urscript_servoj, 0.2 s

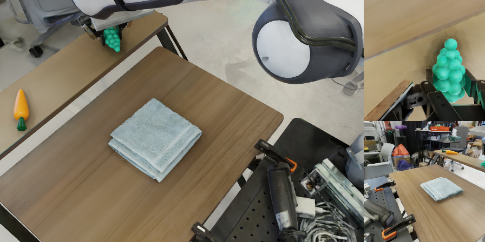R joints -9 58 9 -56 -12 123 20, 821 -66 148, 15 -4 -99, 35 94 1, 43. Camera 211 359 780, 38 -44 -81, -76 -65 0
servoj([-0.1600, 1.0177, 0.1582, -0.9817, -0.2094, 2.1454, 0.3544])
rq_move(134)

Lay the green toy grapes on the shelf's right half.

servoj([-0.1629, 1.0155, 0.1586, -0.9850, -0.2065, 2.1455, 0.3521])
rq_move(246)
